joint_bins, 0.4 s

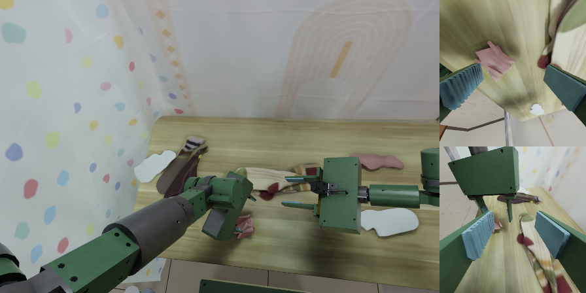R joints 44 93 -73 -103 86 -47 37, 410 -60 186, 11 88 -47, 99 -12 0, 55. L joints 130 -111 -111 -98 149 29 -71, 369 51 80, 7 -29 -95, 92 -35 18, 86. Camera 221 16 817, 42 15 -89, 11 -99 -12

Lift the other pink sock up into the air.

128 128 128 128 128 128 128 162 140 135 123 122 126 113 142 255
